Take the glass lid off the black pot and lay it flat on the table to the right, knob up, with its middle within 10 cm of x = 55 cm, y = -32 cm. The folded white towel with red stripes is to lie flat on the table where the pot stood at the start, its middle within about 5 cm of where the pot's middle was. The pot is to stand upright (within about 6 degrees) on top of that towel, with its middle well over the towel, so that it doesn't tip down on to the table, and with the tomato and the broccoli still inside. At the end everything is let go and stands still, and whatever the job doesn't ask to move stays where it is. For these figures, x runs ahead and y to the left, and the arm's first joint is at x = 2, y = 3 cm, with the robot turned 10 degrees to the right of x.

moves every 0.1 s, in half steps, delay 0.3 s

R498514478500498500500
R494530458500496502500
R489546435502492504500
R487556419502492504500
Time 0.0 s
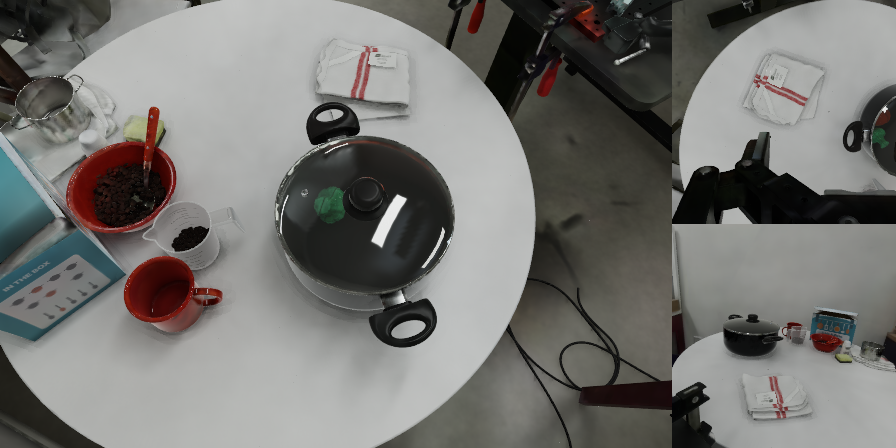C563 R526551418512599490523488404089e630458456

R487560413500492502500
R485560411500494502500
R483560413500494502500
R483558413500494502500
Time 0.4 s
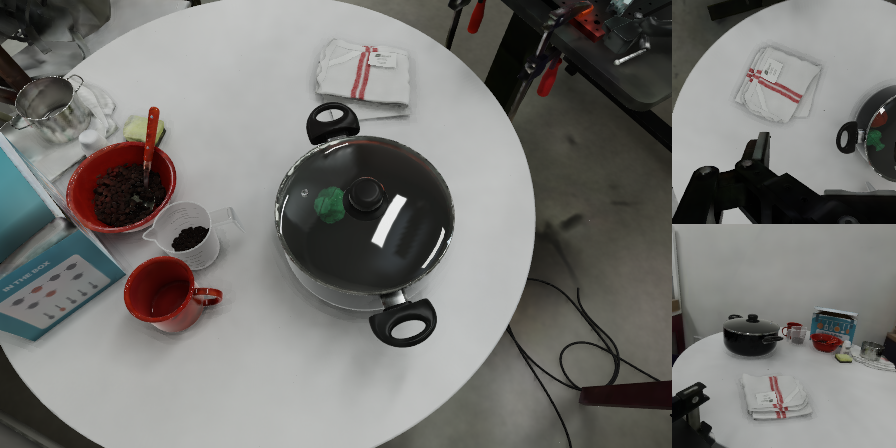C563 R525555412511599492527489404089e628457455

R483556413500494502500
R481556412500494502500
R476554410500494502500
R476554408500494502500
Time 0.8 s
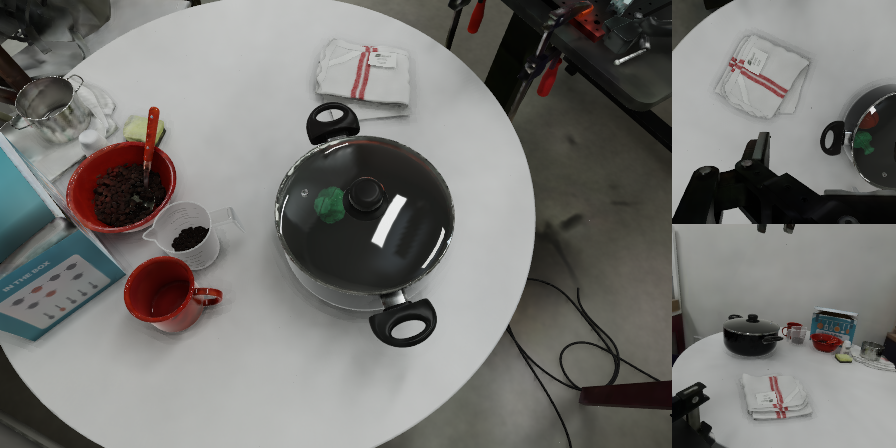C563 R524565400510599494533491406089e620457450

R474554408498494502500
R474554408498494502500
R476556408500494502500
R476556406500494502500
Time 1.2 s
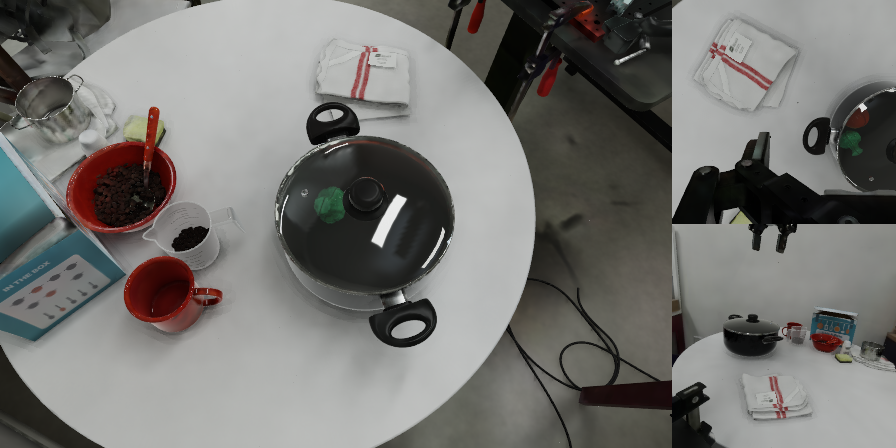C563 R522574386508600495538493408089e612458443

R476556406500494502500
R474556406500494504500
R472558408502494504500
R470558411502494504500
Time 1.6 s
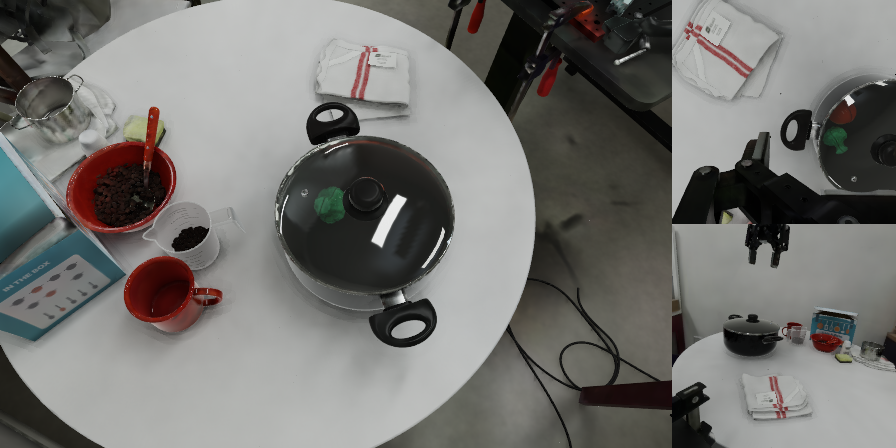C563 R521582374507600496543493410089e603460436

R471558413504492504500
R468560411505492506500
R468560411505492506500
R470560409503492506500
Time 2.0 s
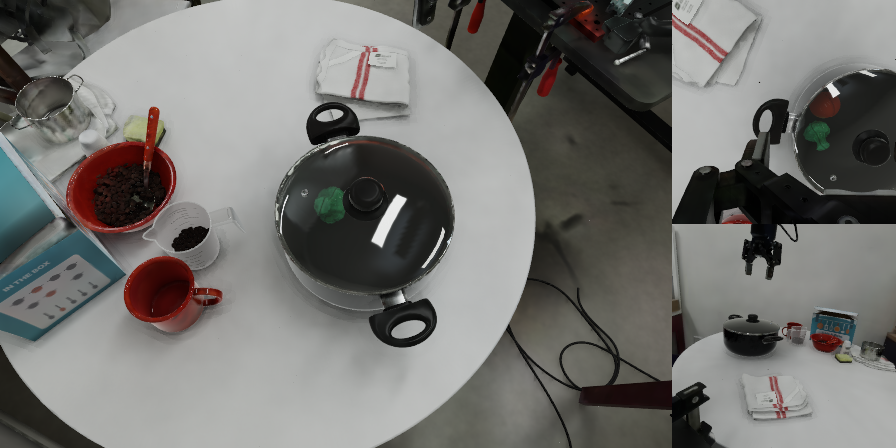C563 R520591362506600496546494412089e596464428

R470560409503492506500
R470560409503492506500
R468558411503492506500
R469554417503494506500
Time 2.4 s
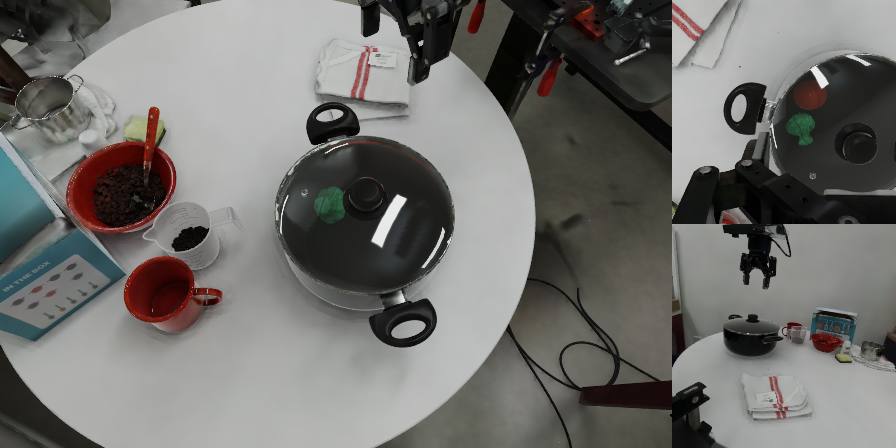C563 R518598351505600498550495414089e589469421

R472548425503494506500
R473540434503496506500
R475530450
R477524458500498504500
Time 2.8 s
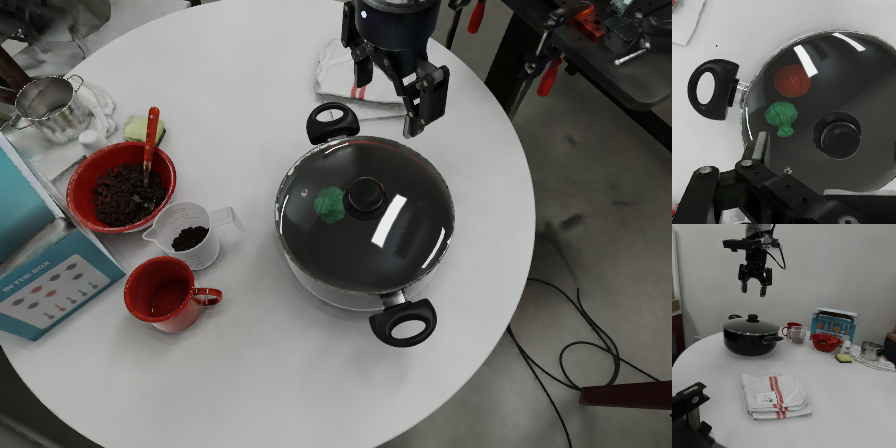C563 R516606340504600499554497416089e583476413

R478518466
R481514470502498504500
R483512472
R485512473
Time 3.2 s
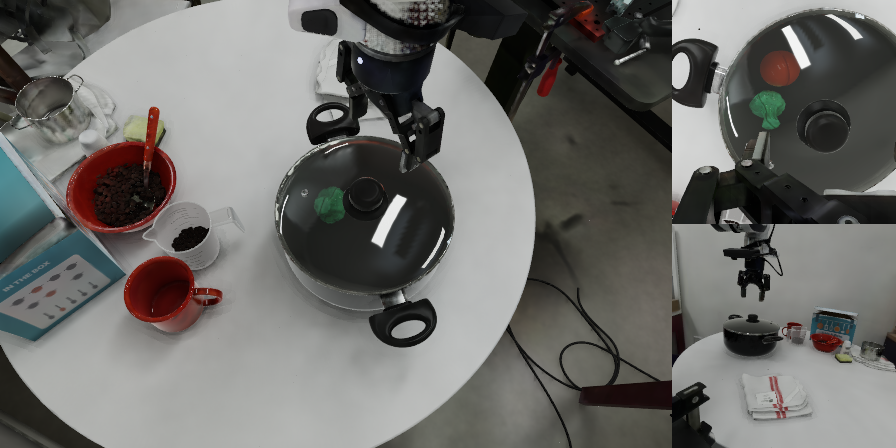C563 R515612332503600499556498417089e580482407

R487512475502498504500
R488512477
R488510481
R488506485
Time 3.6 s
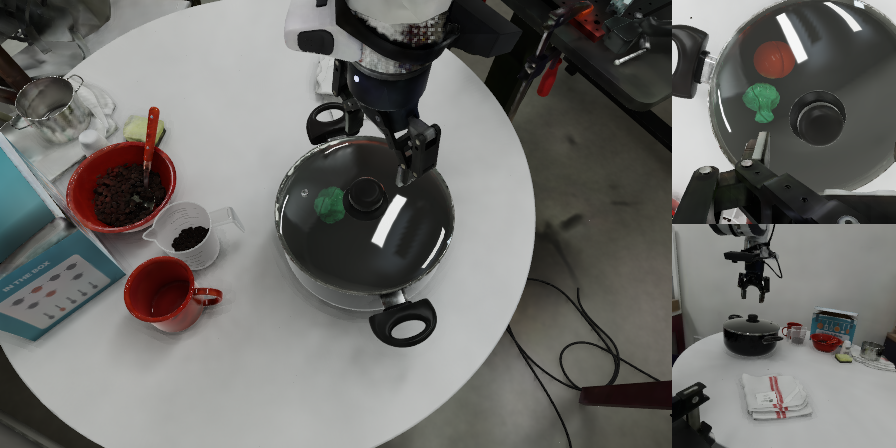C563 R514614329502600499558498418089e578485405

R487504489
R487500493
R489500495
R489500495
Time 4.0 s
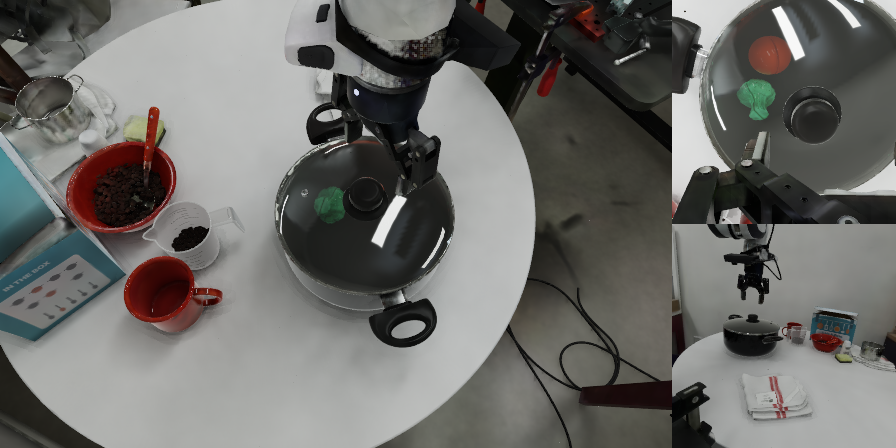C563 R514615327502600499558498419089e578486404

R491500495
R492500497
R496500498
hold
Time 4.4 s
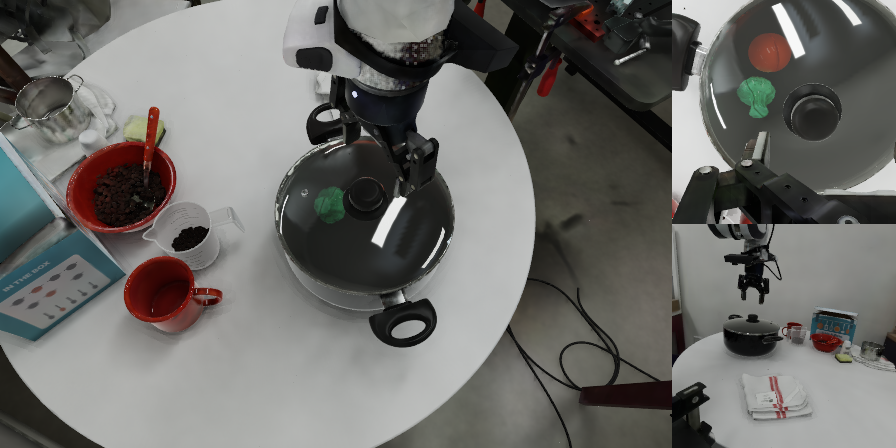C563 R513615326501600499558498419089e578487404

hold
hold
hold
hold
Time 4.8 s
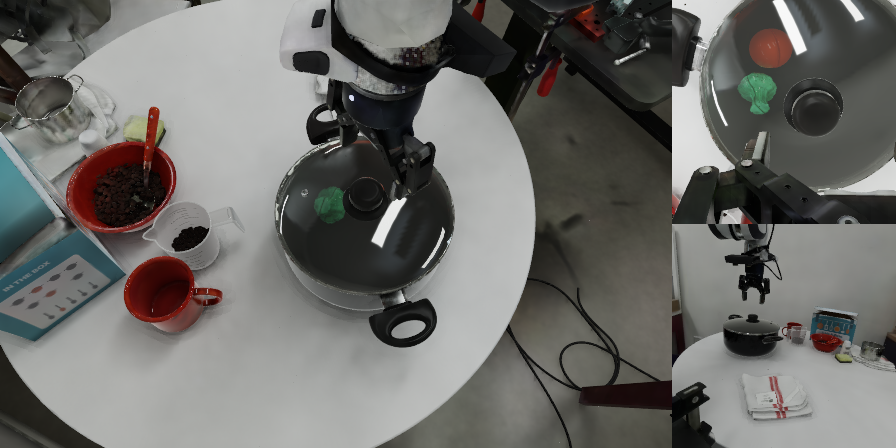C563 R512616326500600500558499418089e577488403

hold
R500516502
R500534502
R498560504
R496580502
R492582499
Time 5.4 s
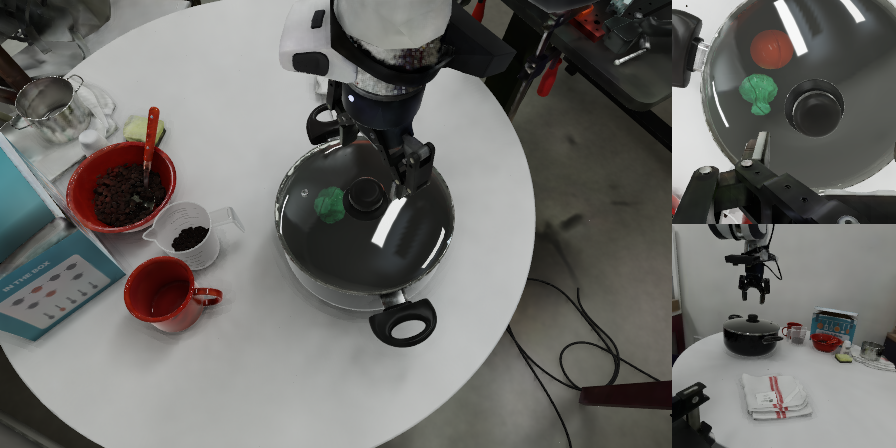C563 R512616326501600500558500418089e577488403

R489578495
R489550491
R489526489
R491508487
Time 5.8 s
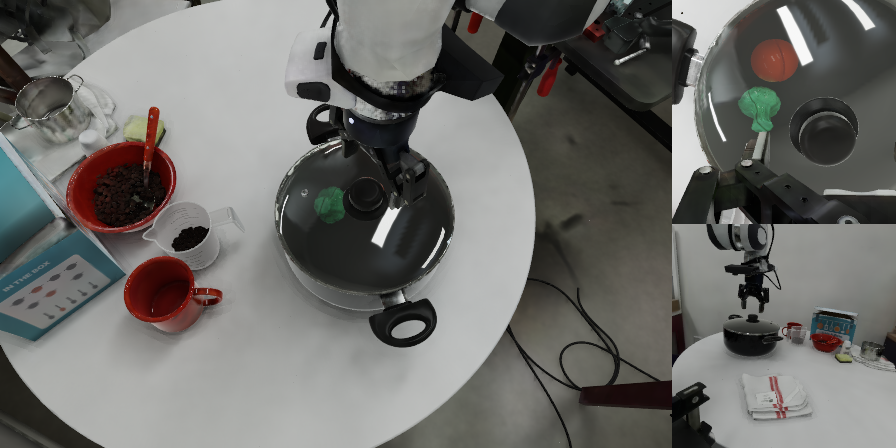C563 R513626328502600502558501418089e575492401

R491498489
R493498491496498502460
R495500494496500502460
R498502498498500502460
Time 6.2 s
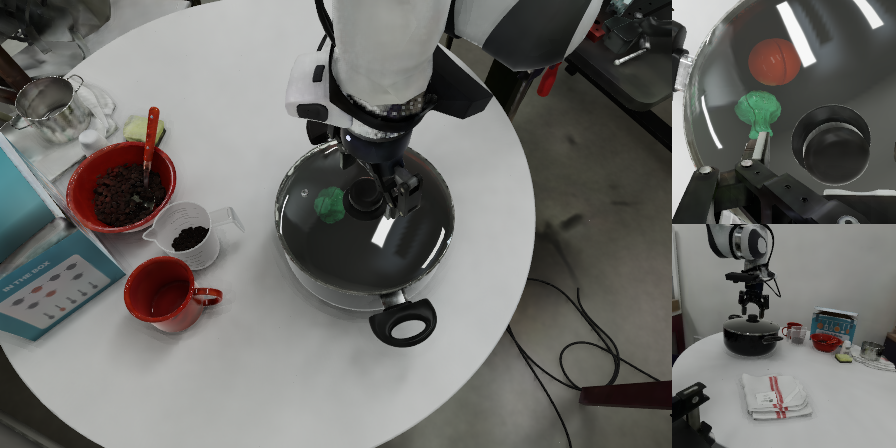C563 R512631328502600502558500418089e573496399

R500502500498500500460
R502504502500500500460
R502502504500500500460
R502502504500500500460
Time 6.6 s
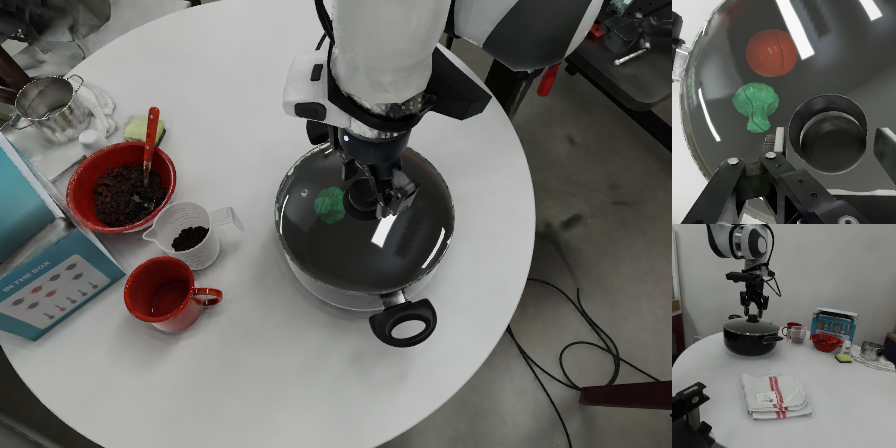C563 R511630327501600500558500418066e573496399

R502502504500500500460
R502502504500500500460
R502502504500500500460
R502502504
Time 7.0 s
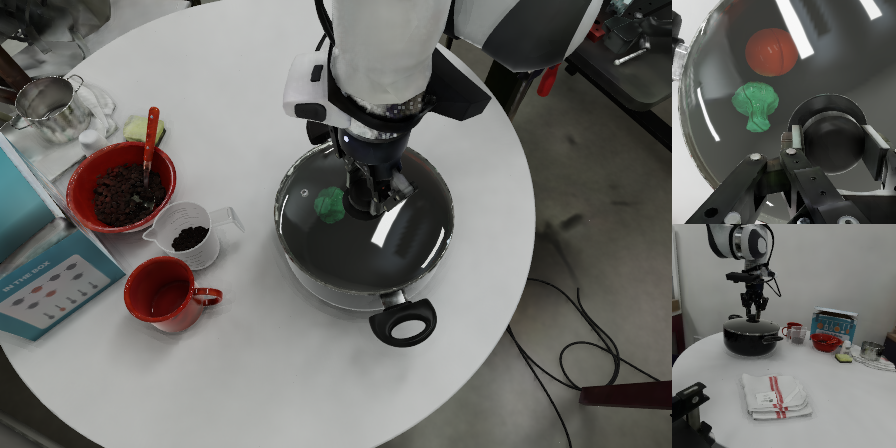C563 R511631326500600500558500418045e573496399

R502502504
R502502504
R502502504
R502480504
R502460504
R502438504
R502418504
R504420504
R507430507
R511446509
R511458511
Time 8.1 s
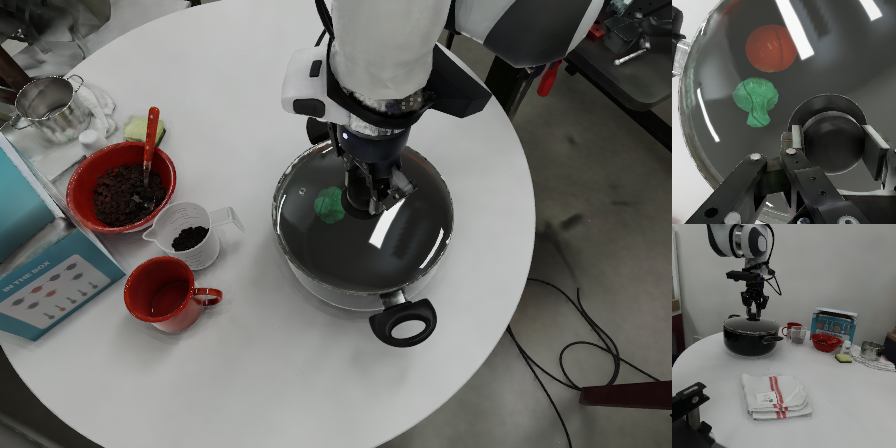C563 R511628326500600499558500418045e574495399

R511468507
R508478503
R506488499
R504498498
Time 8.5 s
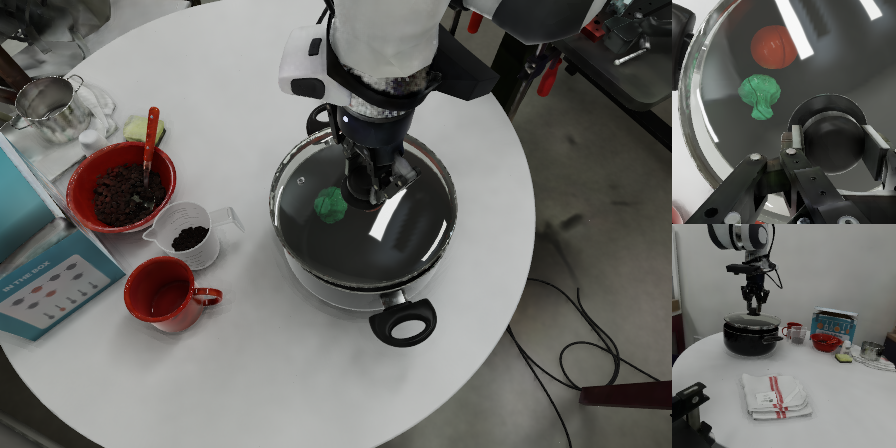C563 R511623327500600500558500418045e575491401

R502504496
R500506496
R498504496
R497504494
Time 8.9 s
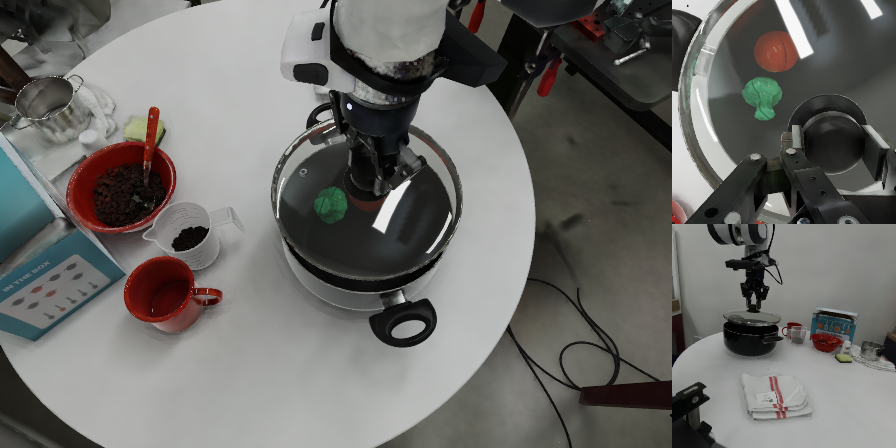C563 R512620327500600501558501419045e576489402

R497504494
R497504494
R495504494
R496504496
R496504496
R496504496
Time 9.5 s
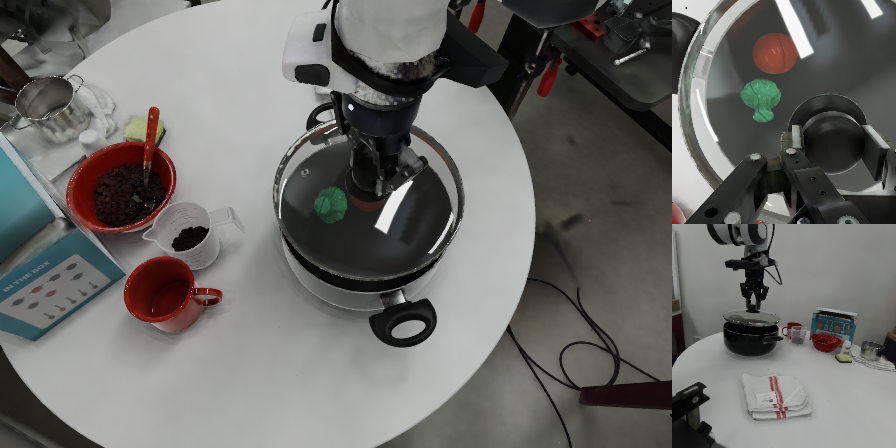C563 R512620327500600501558500418045e576489402

R496504496
R496502496
R496502496
R496500496
R496500496
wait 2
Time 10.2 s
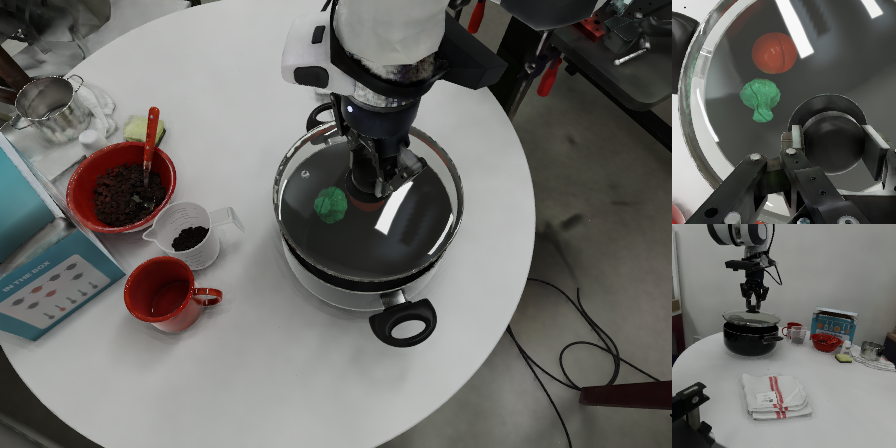C563 R512620327500600501558500418045e576490402

hold
hold
hold
R489500525500498500490
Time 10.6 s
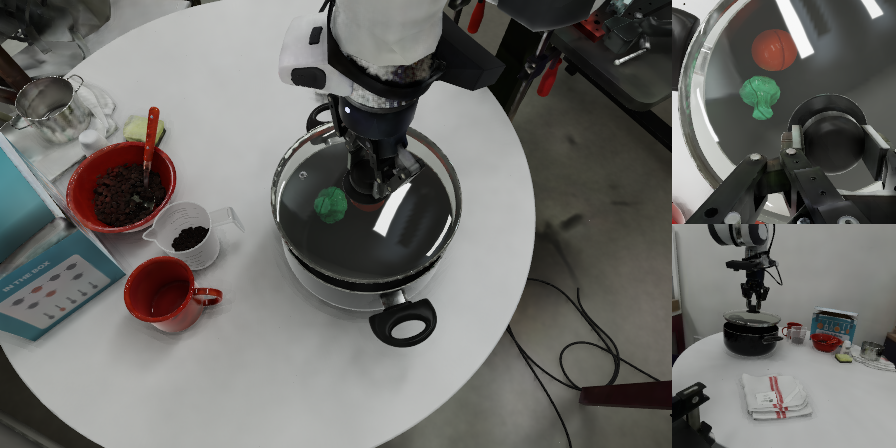C563 R511620327500600500558500418045e576490402

R475500551500496500490
R462500576500494500490
R458498593
R460496601500494500490
R478490579
R484486576
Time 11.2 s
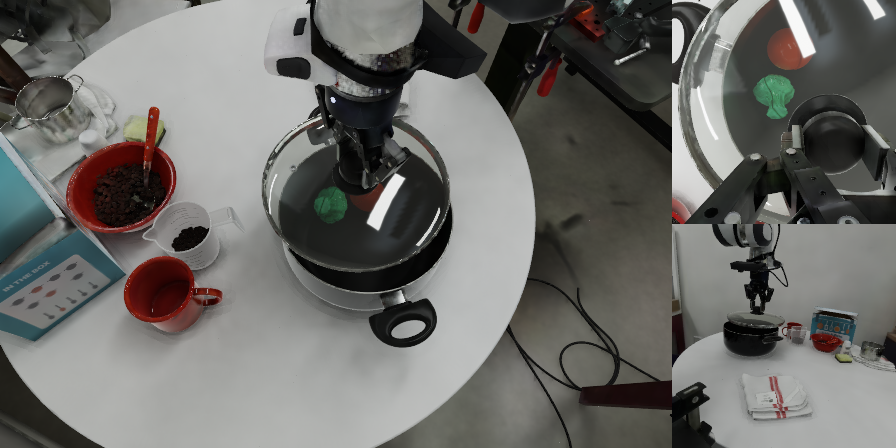C563 R508621330501600500559500419045e575490403

R486482578500494500490
R481482586500492502490
R486482574
R482482578
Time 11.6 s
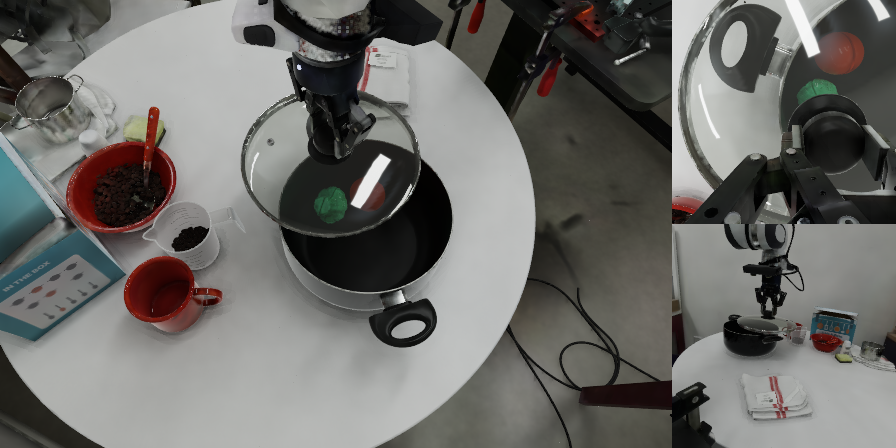C563 R500623344501600500561500421045e571489409

R481484583500494502490
R477484591500494502490
R484484576
R482484580500496502490
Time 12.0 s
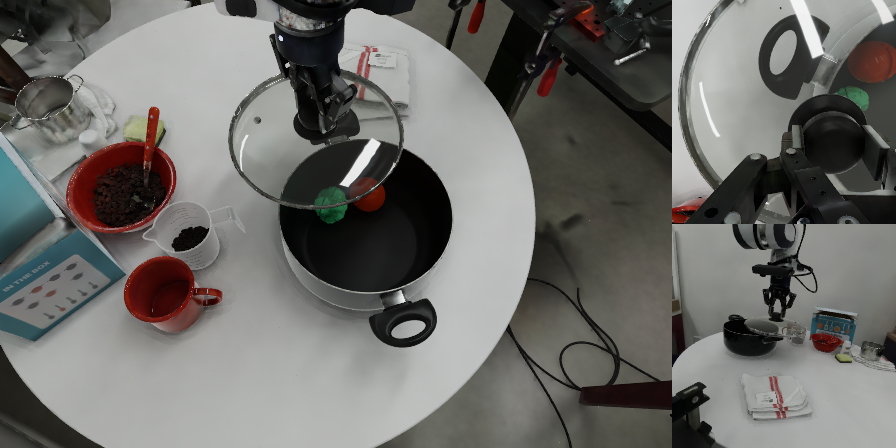C563 R495622353501600500563499422045e569488412

R480484581500494502490
R477484589500494502490
R484484574
R482484576500496502490
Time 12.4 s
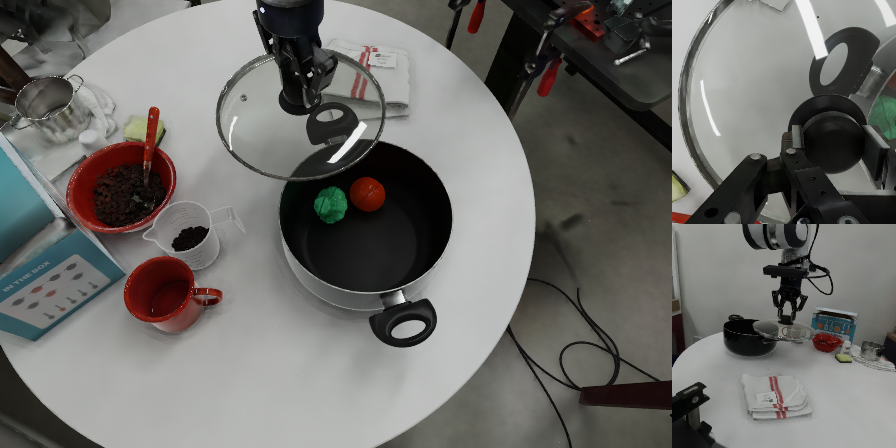C563 R489622365501600500565499424045e567487417

R480484579500494502490
R477484587500494502490
R483484572
R482486576500496502490
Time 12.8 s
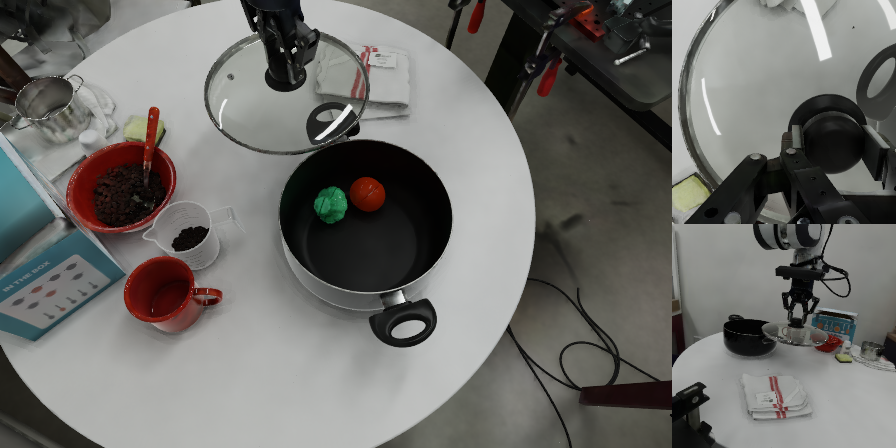C563 R484622375501600500567499426045e565486422

R480486579500494502490
R475486585500494502490
R481486570
R478484573502496502490
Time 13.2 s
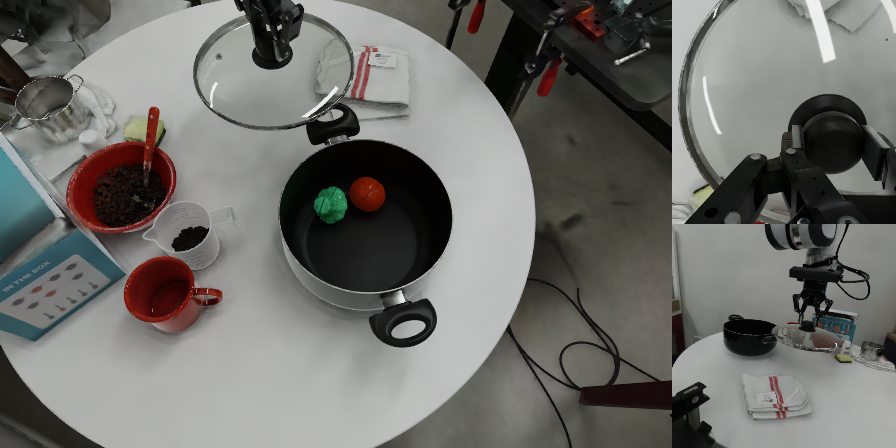C563 R479622386501600500569499428045e564486426

R474484573502494502490
R466484580502494502490
R473486565
R471490569502494500490
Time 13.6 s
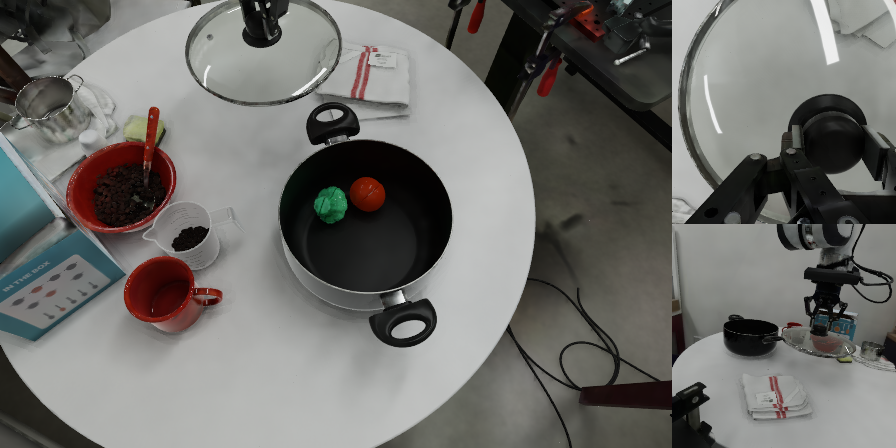C563 R475622396501600500570499429045e562486430

R469496572502494500490
R466502580502494498490
R473504565
R471518565502494498490
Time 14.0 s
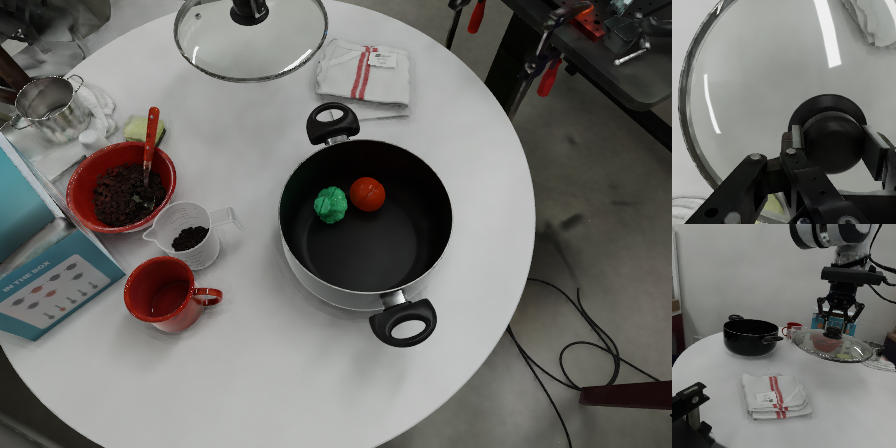C563 R469621407500600500573500431045e561486434

R469530566502492498490
R465540568502492498490
R471534553502494498490
R475550547
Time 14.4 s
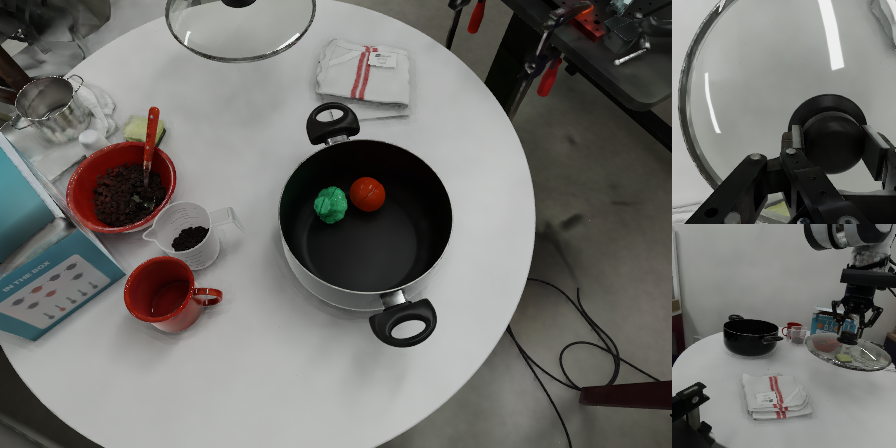C563 R464622418499600499575500433045e559488438

R476564539
R476578537
R479564526
R482574520
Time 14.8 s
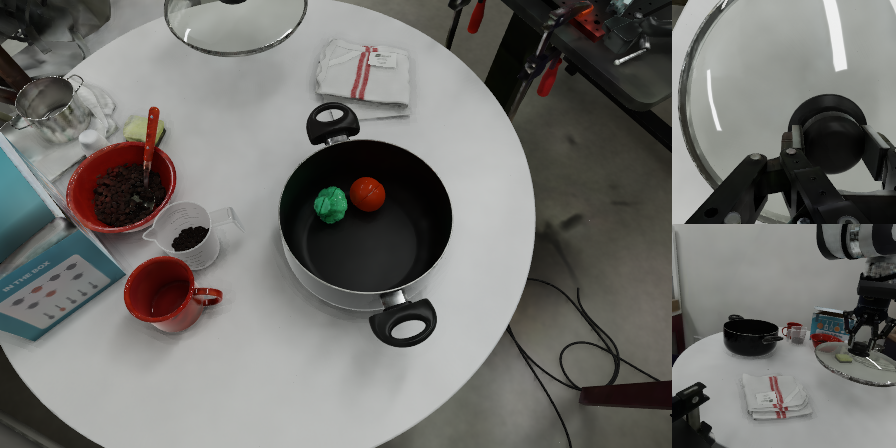C563 R460628427501600500576499436045e555493442

R485574512
R487572507
R488568505
R488550505
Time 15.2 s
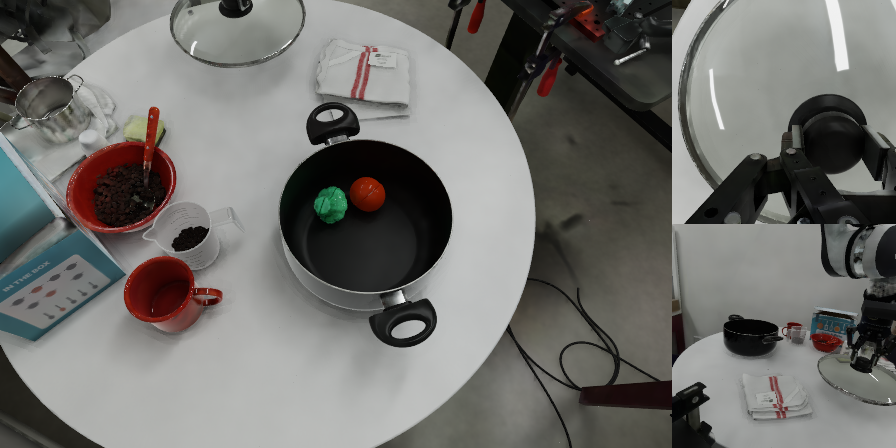C563 R459637430502600499577498436045e551499443

R489540507
R489532507
R491528507
R492524505
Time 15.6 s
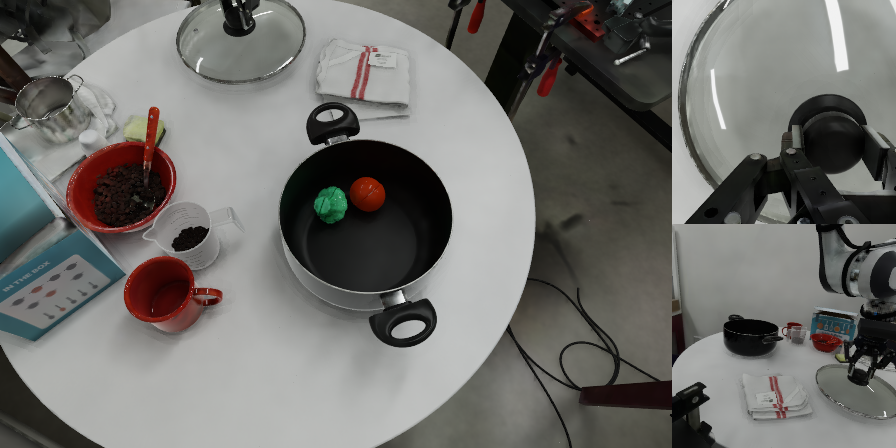C563 R459648431502600499576498436045e547507443

R492524505
R494522505
R494522505
R495520507
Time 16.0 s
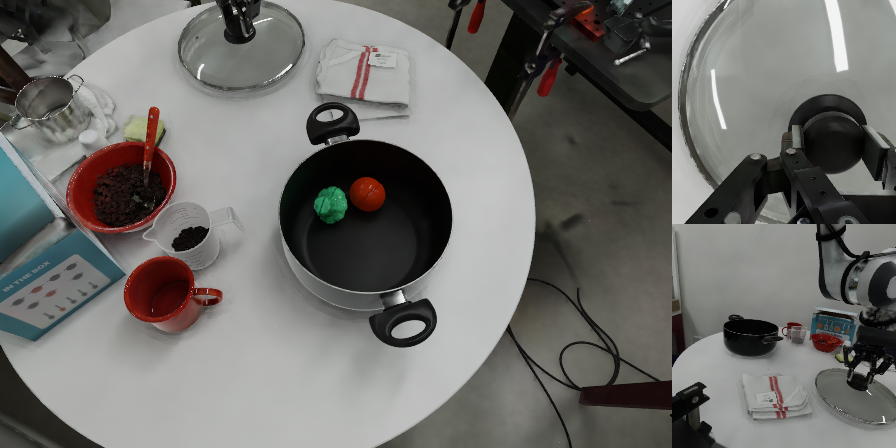C563 R458652431502600499576498436045e546510443

R495514507
R495508507
R497506506
R499506506
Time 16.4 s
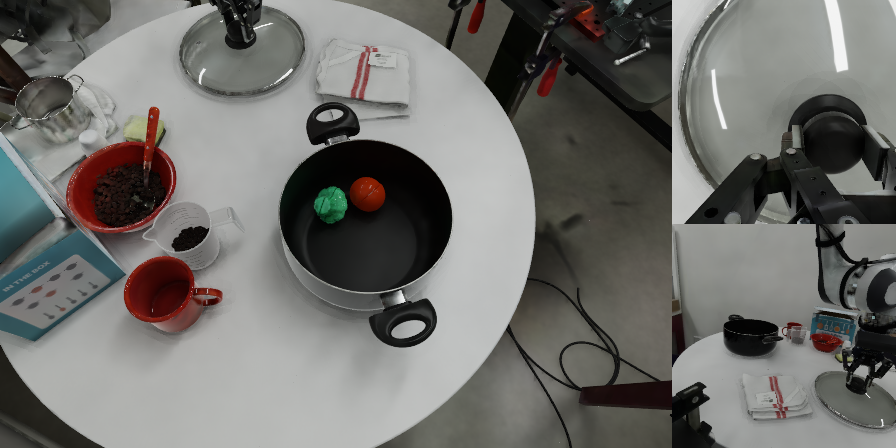C563 R458655431501600499576498436045e545512443

R498506504502498500523
R500506502502500500523
R502504500502500500523
R504506500502500500516
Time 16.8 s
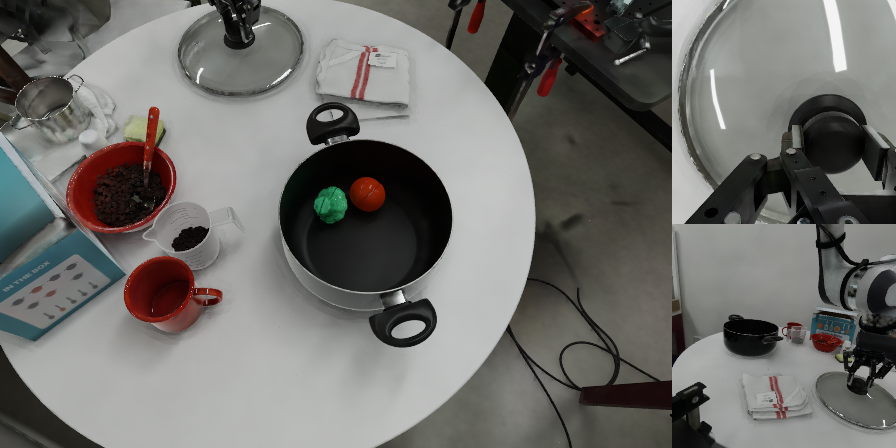C563 R457655431501600499577499436045e545513443

R506506499502500500507
R506506499
R506506499
R504504502
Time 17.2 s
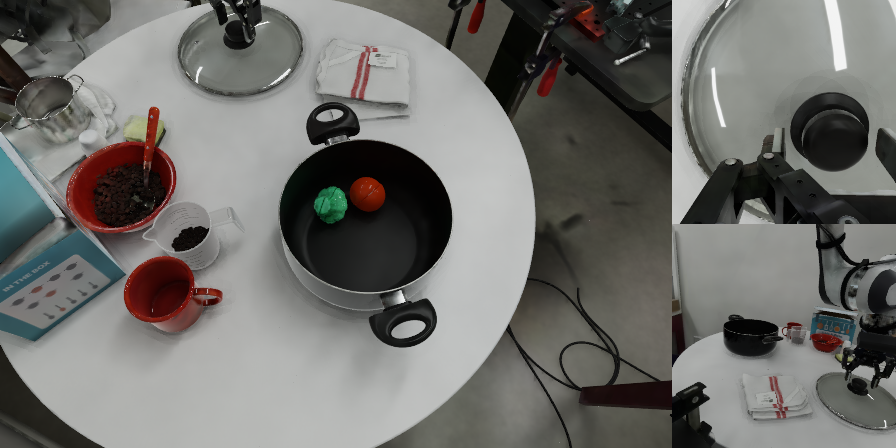C563 R456655432500600500577500436069e545513442

hold
hold
hold
hold
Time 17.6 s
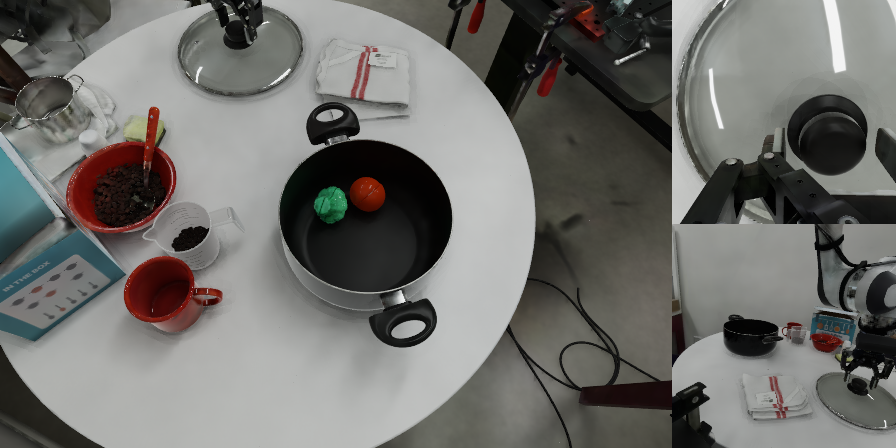C563 R457656431501600500577500436068e545514442

hold
hold
hold
hold
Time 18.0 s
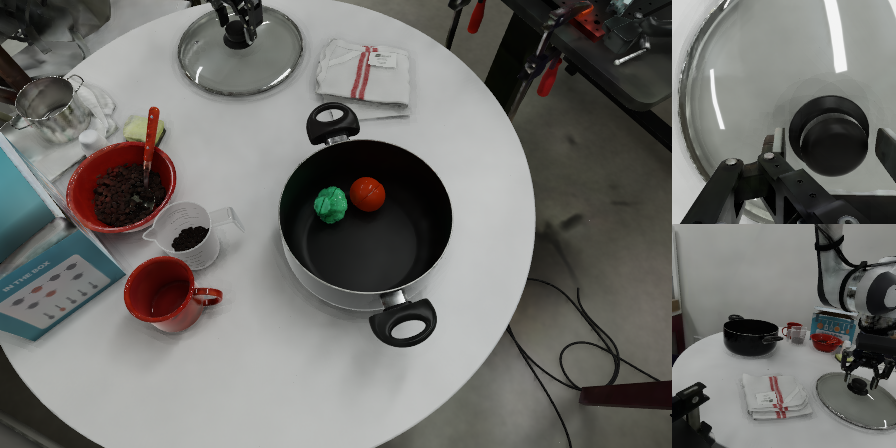C563 R457656432500600500577500436068e545514442

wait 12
R502472498
R500446498
R505406487
R512374477
R527368449500498496500
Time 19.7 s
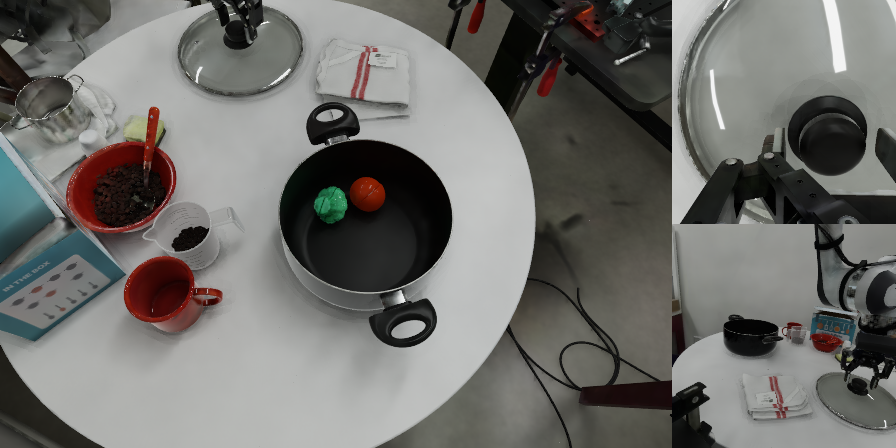C563 R457655431500600500577500436068e545512442

R540372425501494494500
R549408410501492494500
R550442404503492494500
R549468408503492494500
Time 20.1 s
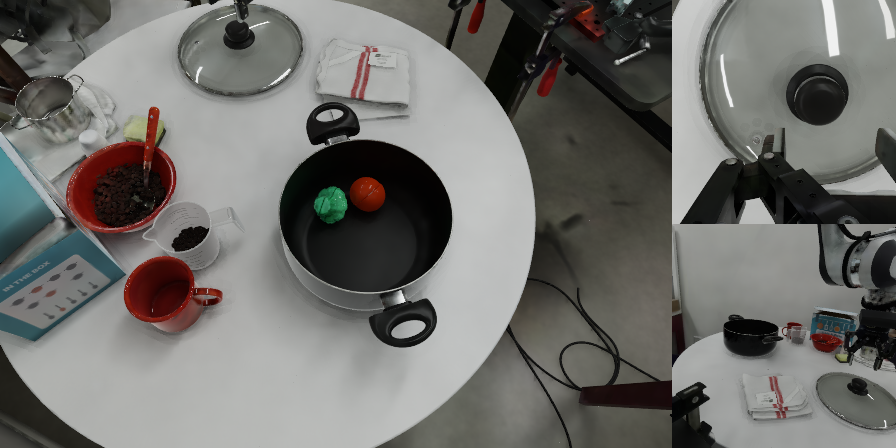C563 R456639427498600499577501436068e549502441

R536488442504494496500
R531498446504494496500
R526502445504494496500
R527502431504492498500
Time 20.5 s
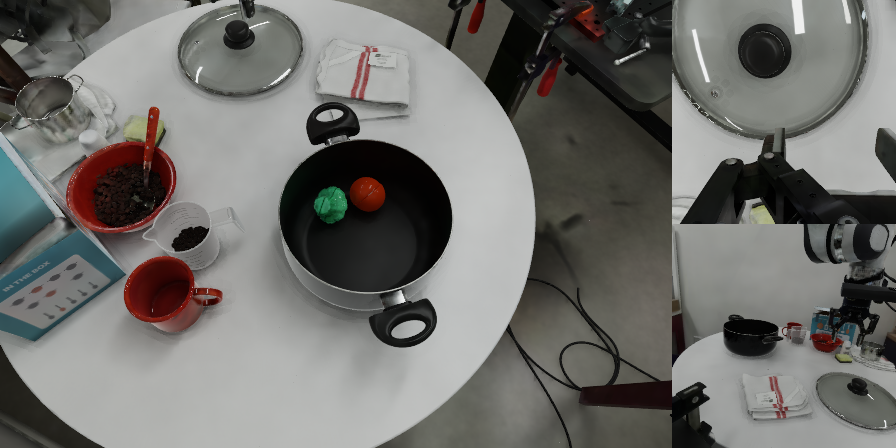C563 R461629413499600499579500439068e555494436

R520500446504494498500
R522500439504494498495
R521500435504494500495
R524500425504494500500
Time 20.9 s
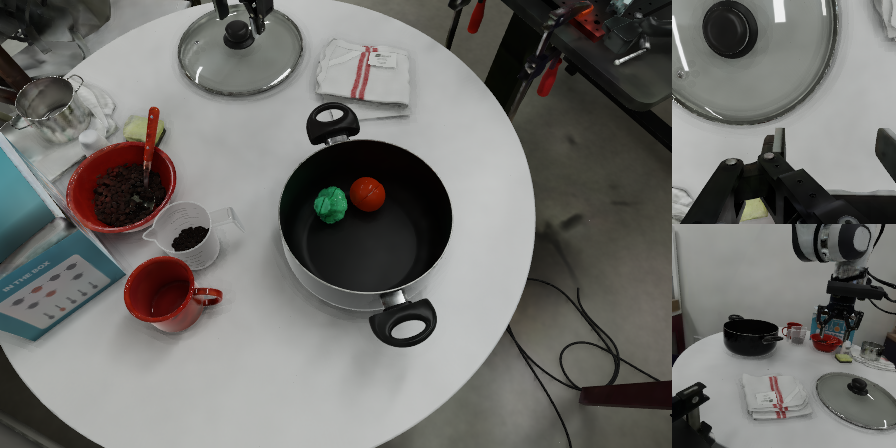C563 R466629402500600498581499442068e556493432

R518500444504494500500
R518502438504494500500
R517502436504494500500
R520504425504492500500
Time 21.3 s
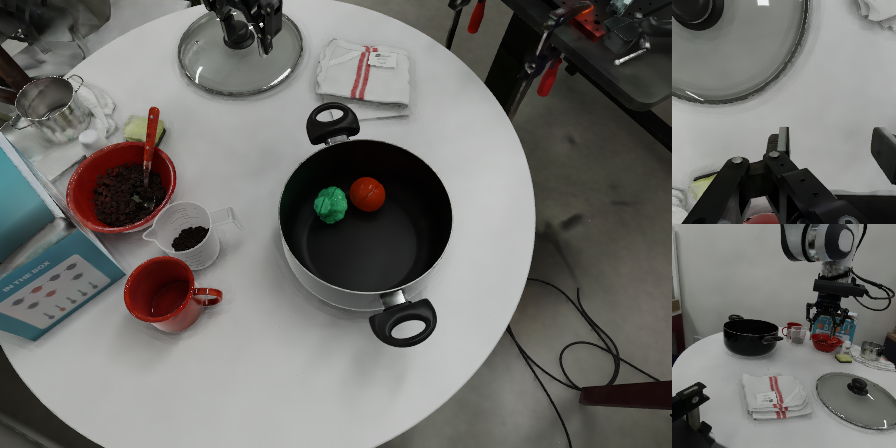C563 R469629393500600498583499444063e557493429

R512504442504494500500
R511506436504494500500
R509506433504494500500
R512508420504494500500
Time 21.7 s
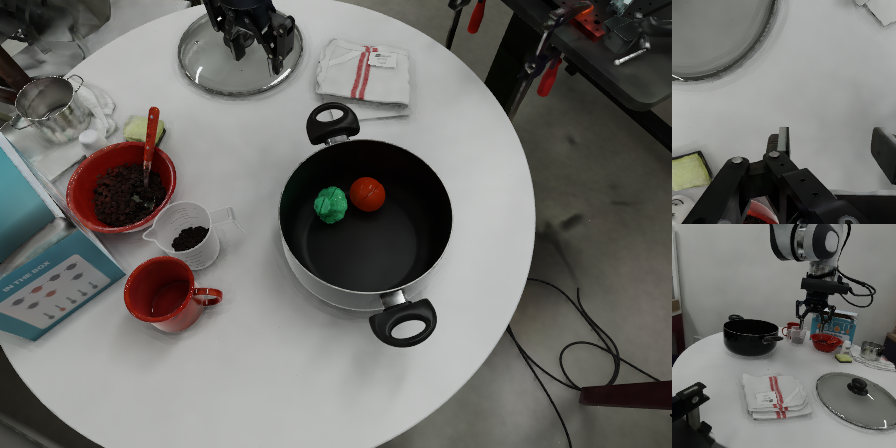C563 R474628381500600498585499447063e559493424

R503508437504494498500
R505512431506494497495
R504516427506494497495
R507518417504494500500
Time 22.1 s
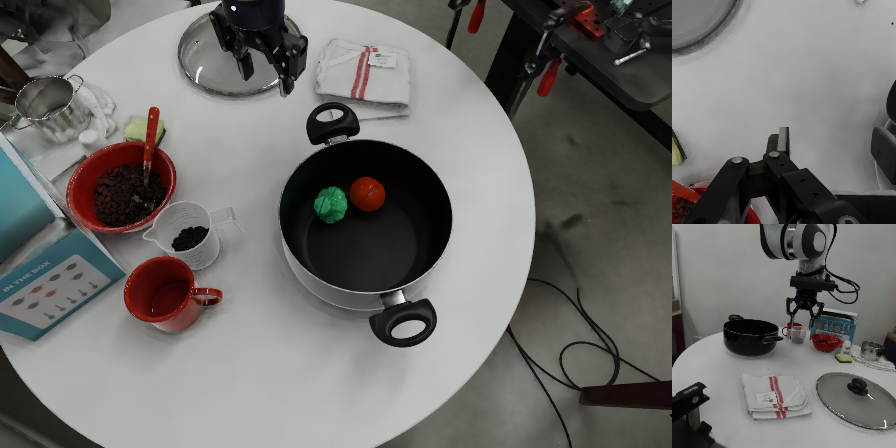C563 R478628370500600498586499449063e560493420

R501518436504494500500
R503518431504494500500
R501518436506494497500
R501516436506496497500
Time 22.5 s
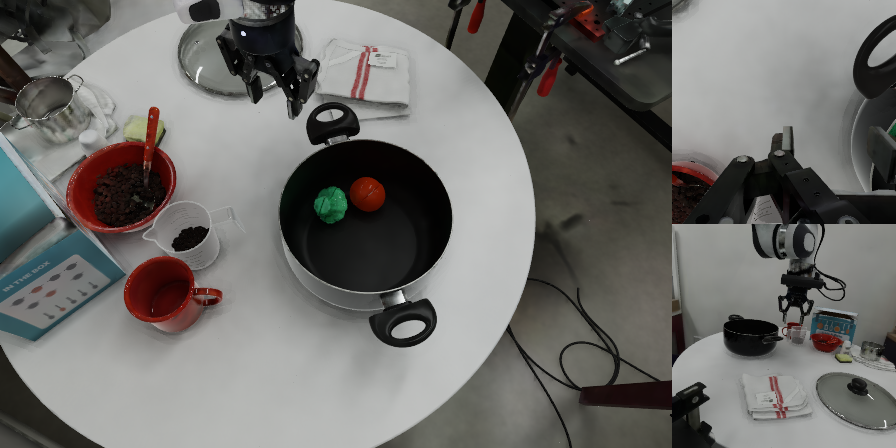C563 R481627360500600498588499452058e561494416

R499516438506496499500
R495518450504496500500
R494518460
R491518469
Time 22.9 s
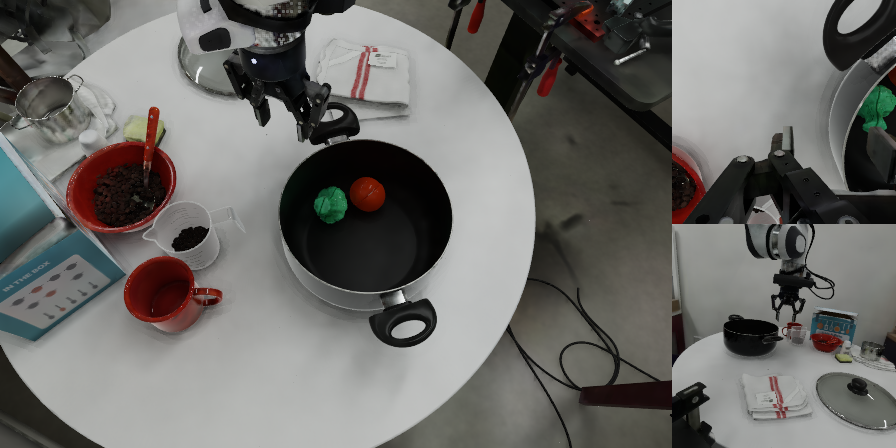C563 R484628350500600498589499454058e562497412

R489516473
R489514473506498499500
R491514473506498499500
R491514475506498499500
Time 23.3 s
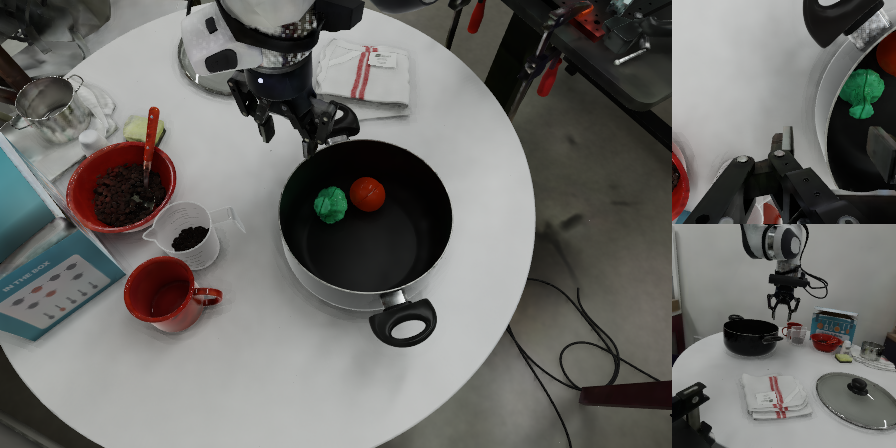C563 R486628345500600498590499456058e563498410

R493516475
R492516479
R488516485
R487516489
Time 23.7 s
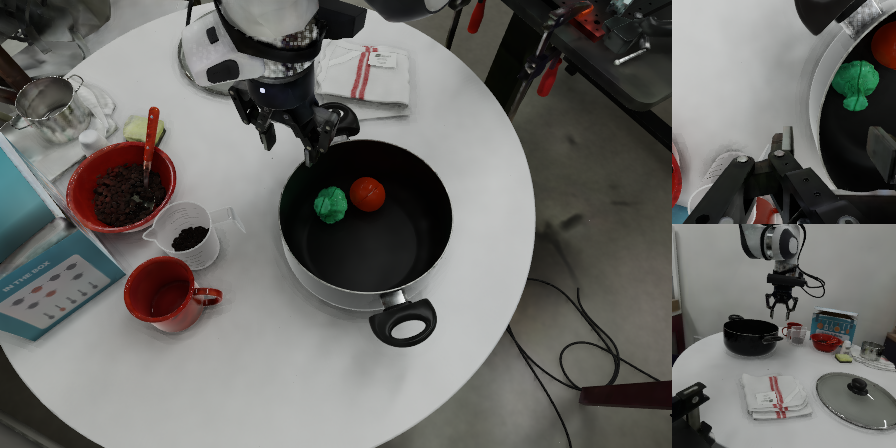C563 R487628341500600498590499456058e563499408

R485514494
R485514496
R487514495
R487514495
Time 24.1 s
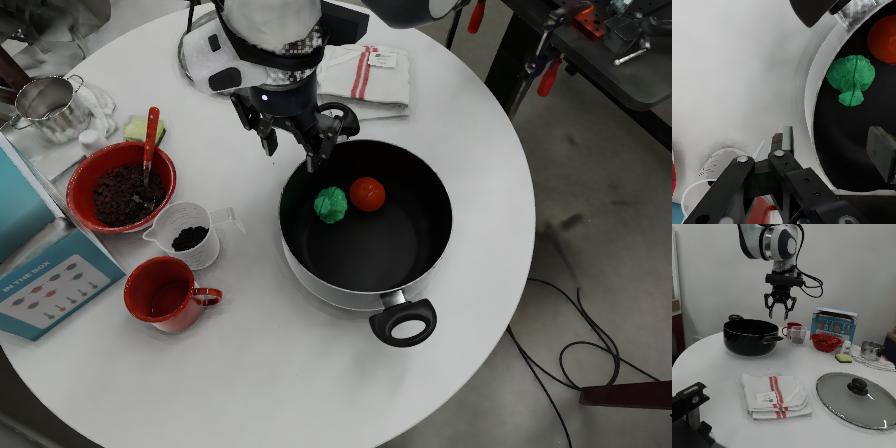C563 R487628340500600498590499456058e563500407

R487512493
R487508493
R489502493
R494496497
